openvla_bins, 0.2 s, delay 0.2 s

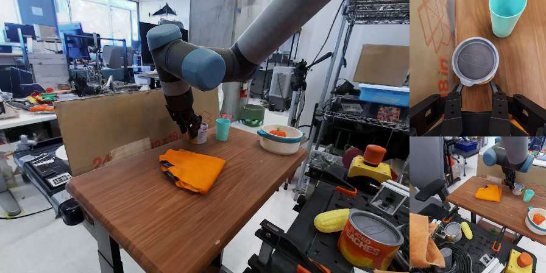R -53 -17 679, 13 71 69, 71 42 -56, 34. Camera 283, 7 -93 -37

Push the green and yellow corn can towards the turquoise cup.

122 122 118 128 128 128 178
